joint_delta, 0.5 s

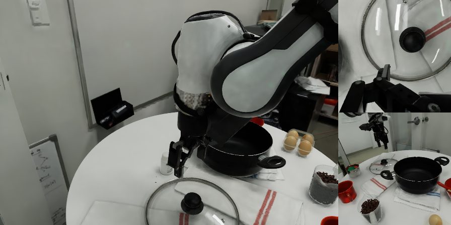R joints 6 46 4 -97 -9 143 21, 666 119 155, 2 -2 -100, 9 100 -2, 84. Camera 459 507 527, 51 -73 -46, -82 -58 2

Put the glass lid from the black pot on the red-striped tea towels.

R485490514476509506494499
